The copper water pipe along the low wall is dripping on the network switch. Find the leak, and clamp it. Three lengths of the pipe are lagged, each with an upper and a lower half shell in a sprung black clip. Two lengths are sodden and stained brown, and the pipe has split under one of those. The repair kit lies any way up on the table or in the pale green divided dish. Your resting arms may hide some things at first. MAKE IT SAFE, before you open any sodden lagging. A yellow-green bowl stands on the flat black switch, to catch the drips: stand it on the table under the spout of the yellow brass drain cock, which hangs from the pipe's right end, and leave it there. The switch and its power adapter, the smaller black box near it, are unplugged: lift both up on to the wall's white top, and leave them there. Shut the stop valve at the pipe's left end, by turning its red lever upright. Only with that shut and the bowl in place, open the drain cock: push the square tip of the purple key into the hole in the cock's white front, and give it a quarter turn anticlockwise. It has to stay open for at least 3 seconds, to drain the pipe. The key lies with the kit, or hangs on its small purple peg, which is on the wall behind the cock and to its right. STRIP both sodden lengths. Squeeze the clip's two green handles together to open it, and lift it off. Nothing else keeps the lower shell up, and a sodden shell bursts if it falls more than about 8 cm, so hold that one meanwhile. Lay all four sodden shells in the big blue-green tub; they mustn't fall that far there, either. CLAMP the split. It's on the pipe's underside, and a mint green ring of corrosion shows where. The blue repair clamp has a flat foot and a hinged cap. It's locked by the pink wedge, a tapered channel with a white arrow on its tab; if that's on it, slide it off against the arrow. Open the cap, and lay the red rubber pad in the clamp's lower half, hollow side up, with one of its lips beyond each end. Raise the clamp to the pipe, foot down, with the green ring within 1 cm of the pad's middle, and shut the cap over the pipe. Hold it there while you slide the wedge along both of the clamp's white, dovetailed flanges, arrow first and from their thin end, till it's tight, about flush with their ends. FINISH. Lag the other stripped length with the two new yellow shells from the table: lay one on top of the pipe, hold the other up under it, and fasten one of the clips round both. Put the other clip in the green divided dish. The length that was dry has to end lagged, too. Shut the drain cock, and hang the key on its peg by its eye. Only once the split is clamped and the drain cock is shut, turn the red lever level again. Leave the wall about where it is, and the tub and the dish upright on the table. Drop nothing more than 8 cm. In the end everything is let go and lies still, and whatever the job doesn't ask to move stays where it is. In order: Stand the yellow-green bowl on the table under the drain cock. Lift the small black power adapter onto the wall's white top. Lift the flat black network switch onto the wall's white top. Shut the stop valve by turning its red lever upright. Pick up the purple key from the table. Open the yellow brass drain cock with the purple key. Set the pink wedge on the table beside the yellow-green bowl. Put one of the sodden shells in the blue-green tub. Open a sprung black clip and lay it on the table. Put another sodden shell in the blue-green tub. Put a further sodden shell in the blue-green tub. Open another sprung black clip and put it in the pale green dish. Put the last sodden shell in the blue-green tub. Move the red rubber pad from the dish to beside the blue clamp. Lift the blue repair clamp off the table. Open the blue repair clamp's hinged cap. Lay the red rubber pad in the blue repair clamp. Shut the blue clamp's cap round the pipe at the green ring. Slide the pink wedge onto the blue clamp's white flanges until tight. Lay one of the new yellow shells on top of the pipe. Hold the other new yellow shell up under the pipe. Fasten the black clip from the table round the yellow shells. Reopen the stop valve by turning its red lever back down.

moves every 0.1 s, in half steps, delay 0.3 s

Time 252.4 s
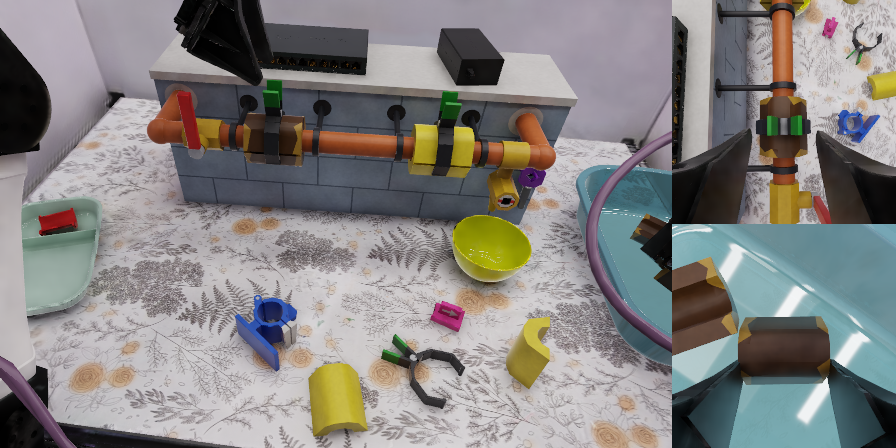C544 R636622356570563535546499411070 L484555374582557493493497400055

R504484498
R504486498
R504486498
R504486496
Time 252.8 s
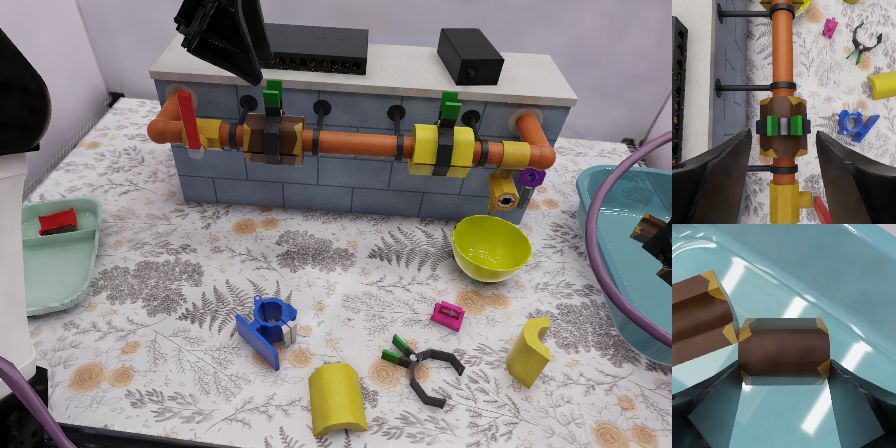C544 R637622357571560536545500411070 L484555374582557493493497400055

R506486495
R504486498
R504486498
R504486498
R506486497
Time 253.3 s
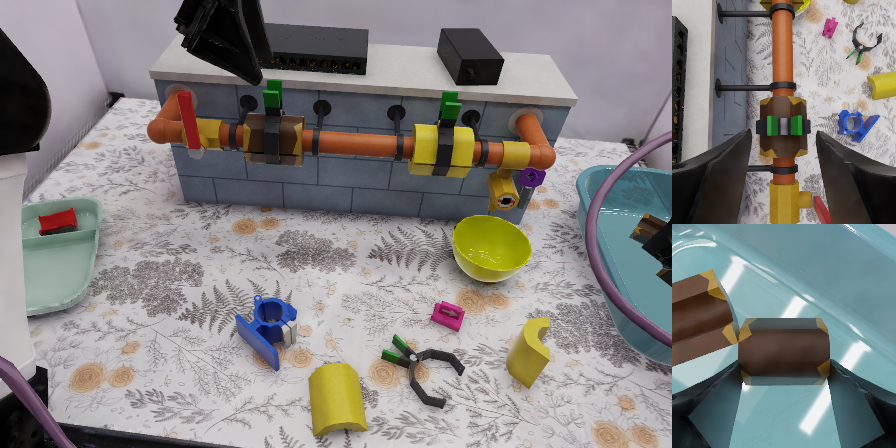C544 R637622357571560536546499411070 L484555374582557493493497400055

R506488497
R504488502
R502490504
R503494506
